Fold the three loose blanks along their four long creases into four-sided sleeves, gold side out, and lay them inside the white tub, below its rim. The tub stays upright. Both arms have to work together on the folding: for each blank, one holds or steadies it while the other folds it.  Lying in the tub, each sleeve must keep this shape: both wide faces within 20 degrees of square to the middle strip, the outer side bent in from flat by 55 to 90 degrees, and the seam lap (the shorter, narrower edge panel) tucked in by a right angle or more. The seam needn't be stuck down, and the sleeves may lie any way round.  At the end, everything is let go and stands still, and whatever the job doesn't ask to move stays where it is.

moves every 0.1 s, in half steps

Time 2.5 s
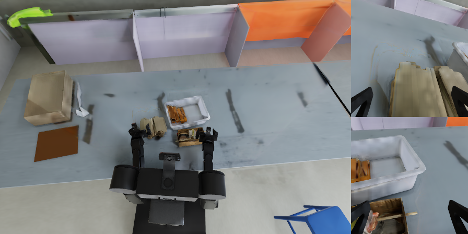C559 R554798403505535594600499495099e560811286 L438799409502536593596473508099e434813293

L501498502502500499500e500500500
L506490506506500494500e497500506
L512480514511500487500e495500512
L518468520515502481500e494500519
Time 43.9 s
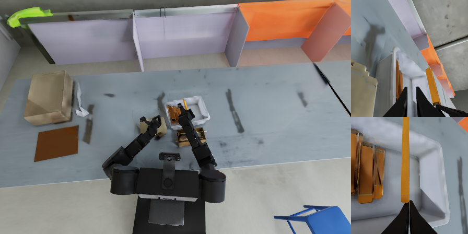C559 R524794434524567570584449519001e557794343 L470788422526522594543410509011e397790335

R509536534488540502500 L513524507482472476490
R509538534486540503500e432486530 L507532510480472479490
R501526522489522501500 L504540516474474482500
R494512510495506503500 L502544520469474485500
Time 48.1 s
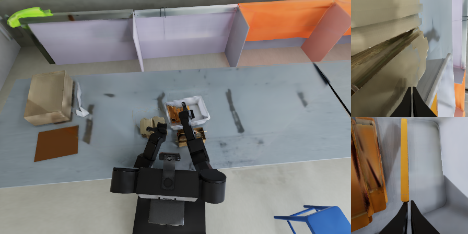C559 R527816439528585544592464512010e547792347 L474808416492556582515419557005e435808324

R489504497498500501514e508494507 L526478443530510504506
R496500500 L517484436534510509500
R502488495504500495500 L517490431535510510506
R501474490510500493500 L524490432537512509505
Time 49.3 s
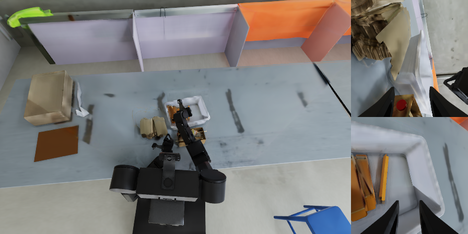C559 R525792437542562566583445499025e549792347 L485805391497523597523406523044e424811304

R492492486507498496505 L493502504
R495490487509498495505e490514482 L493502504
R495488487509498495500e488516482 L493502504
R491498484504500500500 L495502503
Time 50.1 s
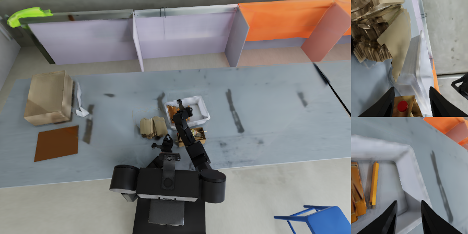C559 R526785436547552572579439492030e548794345 L484805392497523597524406523044e424811304

R483496489e486510487
R485502490e486510487
R483512489498498505500
R490510490
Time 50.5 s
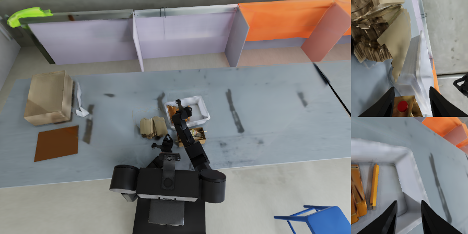C559 R525784436547550573578438492030e547794345 L484805392497523597524406523044e424811304

R493508490
R493510490
R492508493
R493504495
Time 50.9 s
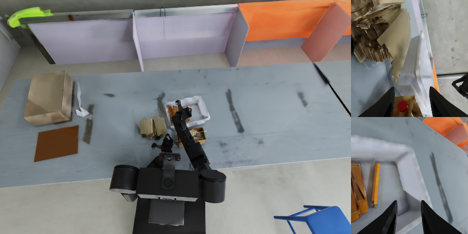C559 R524785435546551573579439493030e547795344 L484805392497523597524406523044e423811304

R495500498
hold
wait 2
L494514501506506499500
L489528501515512499500
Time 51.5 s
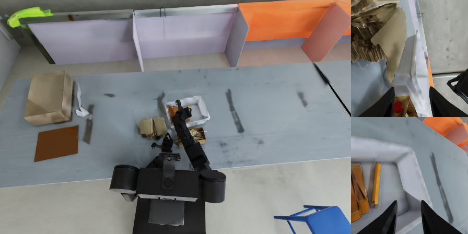C559 R524785435546551573579439492030e548795344 L484804393500517599522404516044e421810304

R503498496502484499500 L480550497515512503500
R507494492503468496500 L482560492513512502500
R527488487505464493506 L494548497504506503500
R537486489507464492506e576508468 L497542504494502506500
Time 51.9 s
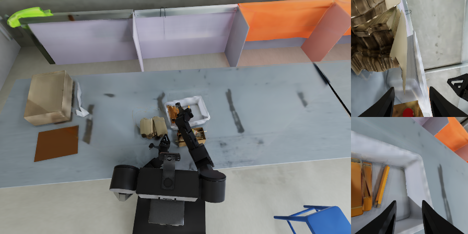C559 R523785434529550582578438510033e556796340 L481810394506507600524403506044e413808304

R526482488508462493507e570504469 L506516515
R525486487506464499500 L505506522
R535482490508466493505 L506498524501500497486
R541484491507468492500 L506500519500498496486
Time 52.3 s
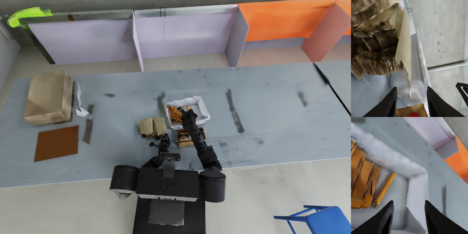C559 R524783431504546589571436530040e569795336 L481812397507508599526404506033e413808307

R531486490505466493505 L507502510497498495473
R528488489505466493500 L509500504497500495482
R534484491505466493505 L508496502500500496481
R535482493505466493500 L505498502500498496492
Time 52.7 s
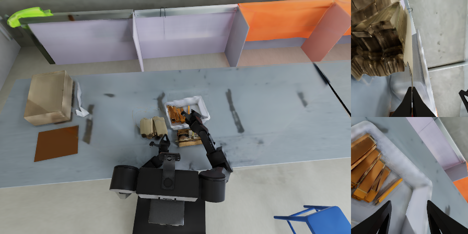C559 R526783428480545587558434548045e583790332 L481812398507508599526404506001e413808307

R535478497507466492505 L505498502
R534474500508466493500 L507498501
R536470503510466493505 L507480501501506502500
R536480503507466492500 L503462501504514507500
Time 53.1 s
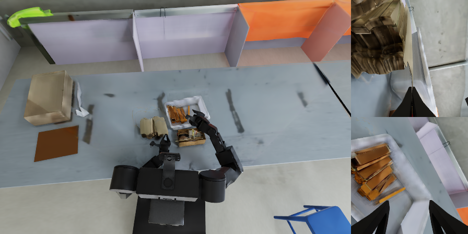C559 R527780425456542580541430559051e596782330 L482812399509509599526404506000e413807308

R539486504504468491505 L499440503513520511500
R536488503502468492500 L495436503517522514500
R532488501502466492505 L496442502517526518500
R533490502504466491500 L498442501518530520500
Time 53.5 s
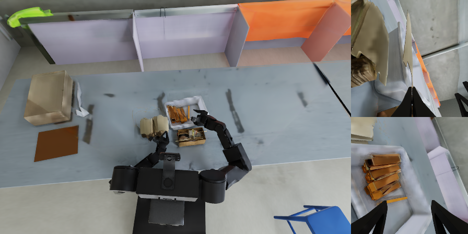C559 R529778422436540565521428566056e604773331 L483802400524503597536407493001e404803314

R533490507509470491505 L495444503517532523500
R532492505510474490500 L494446506517530523500
R522496502518476490506 L496444505519530522500
R514496501526480493500 L496446502518530520500
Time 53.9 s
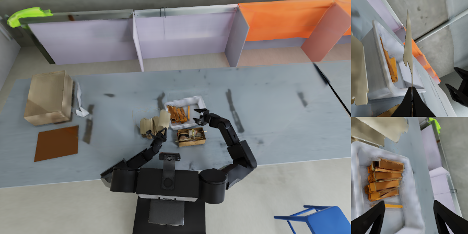C559 R530776421424536554505420559062e609766332 L482793402545498589546414476000e393794323

R508498498529482495506 L496448502518530520500
R504502495530482497500 L496450502519532522500
R504506491529480495505 L495460503517532523500
R502514487527480495500 L491468505517530523500
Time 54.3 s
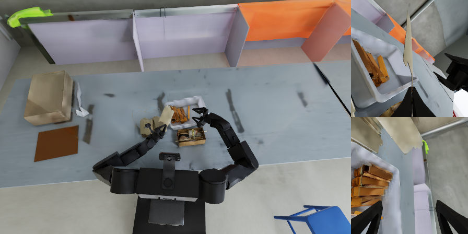C559 R528773419415522548497407537068e610765331 L483783403565496576548425455000e384783330

R504516491527482495506 L492484507517528523500
R508516493528484496500 L491498512515526524500
R508518493526484497506 L486510517514526526500
R503520494526482497500 L484508516514526526500
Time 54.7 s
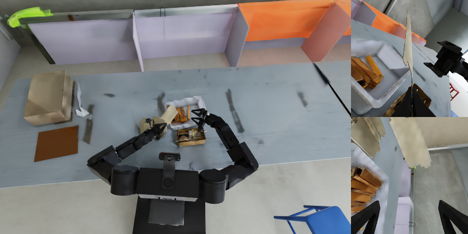C559 R526773416408512539493401514075e609766331 L484780403580498559545438436000e379774336

R500518496528482496505 L481508519514524526500
R496516497528482496500 L483508519516526525500
R493516495526482497506 L484508520513526525500
R494516497527482499500 L480508522513524525500
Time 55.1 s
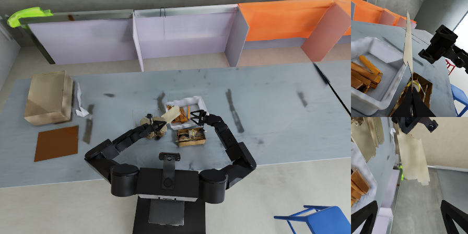C559 R524772414403504526493401489081e607768332 L483779405591505541538452421000e377766342

R496516497529482498506 L482506521515524524500
R495518498526482497500 L482510521513524525500
R495516498526482497505 L482510521513524525500
R492510502530482497500 L485506522515526524500
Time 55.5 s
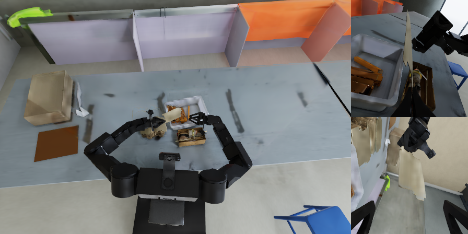C559 R522774410401499510497406466087e603771335 L481779407596516522526467409000e377759348

R487508505529482498500 L488506520514524522500
R485502510526484497500 L495506521511522521500
R490496515519490497500 L500506512508516514500
R492498515514494497500 L500506512506510511500
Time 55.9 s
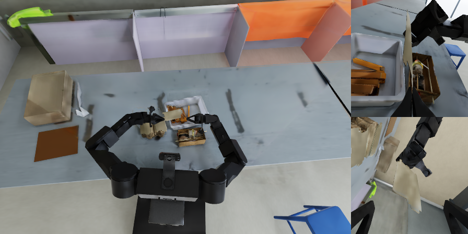C559 R518774409400498499502413451088e597773340 L480778410596525510516477404000e380754354

R492500511514494497500 L497510504505510509500
R488500511512494498500 L500508504506512511500
R487498509514492497500 L501506506506512511500
R490498510514492497500 L501504506506512511500
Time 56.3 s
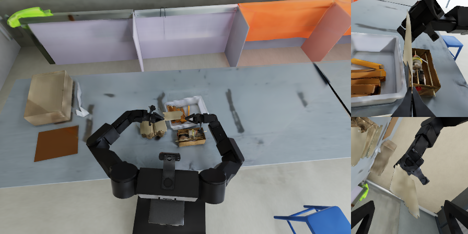C559 R516775409400498492506418443088e594774342 L480778410595531503509482402000e381752357

R496496514507498496500 L502506504501506506500
R500498513e503480514 L502508504
R503498510e508480511 L501510497
R507498510 L503510496
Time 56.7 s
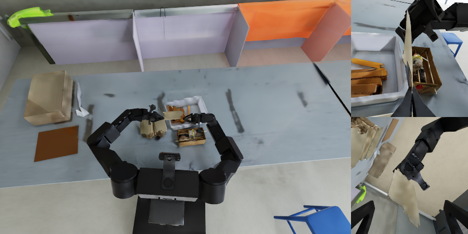C559 R513775409401499490507419442088e593773345 L479778411595532503509482402000e382751358

R517492514 L504508495
R518492513 L503506496
R515494510 L501504497
R505498504 L501504497
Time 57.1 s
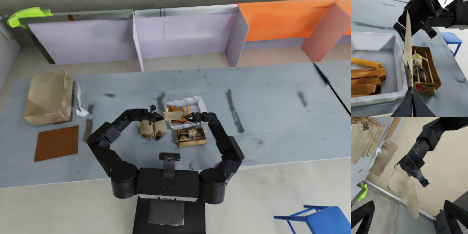C559 R515774410400500491505419442088e594772345 L480778411595532502508482402000e382751359

R501502502
hold
hold
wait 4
R480496497
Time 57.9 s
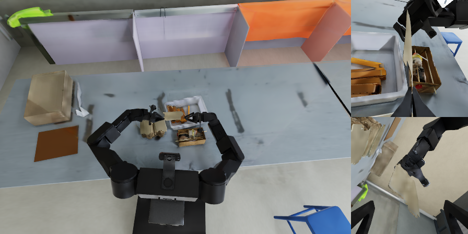C559 R515775411400500492505419442088e594772345 L480778411595532502508482402000e382751359

R463494495502500499500
R449492489
R437488484505496497500
R451484481504494498500
